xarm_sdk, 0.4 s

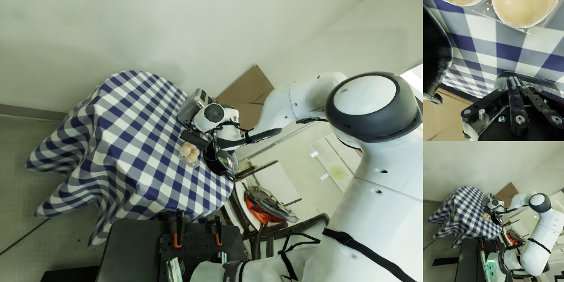R 652 13 52, 56 -38 -73, 27 92 -27, 0. Camera 74 422 461, 64 -63 -45, -15 -67 73
arm.set_servo_cartesian([652.1, 13.1, 51.7, -159.6, 38.7, 176.7])
arm.set_gripper_position(0)

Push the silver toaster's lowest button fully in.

arm.set_servo_cartesian([675.3, 10.6, 43.4, -160.8, 38.4, 176.7])
